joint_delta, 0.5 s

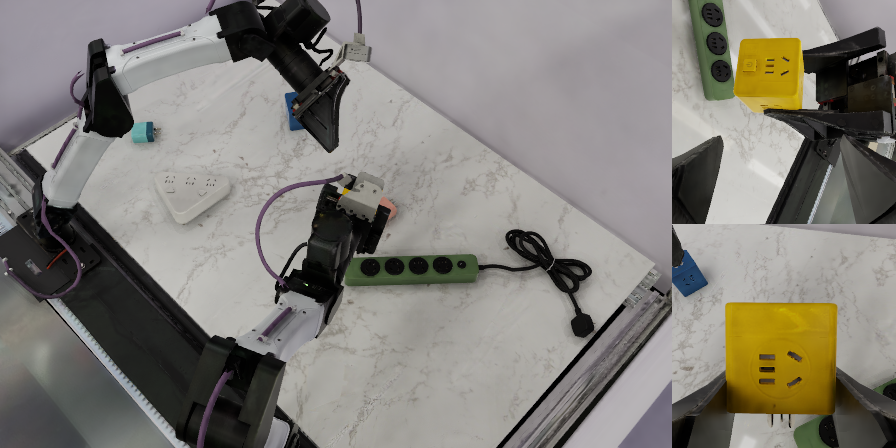R joints 22 73 35 28 -3 8, 369 -133 193, 89 44 -16, 41 -90 -16, 60. L joints -27 127 135 -54 48 -16, 400 -45 269, 7 -88 -48, -55 -43 71, 82. Camera -149 -602 1175, 40 40 -83, 71 -70 0

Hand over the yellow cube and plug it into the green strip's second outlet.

R499503521542488497458 L500500503500500500499
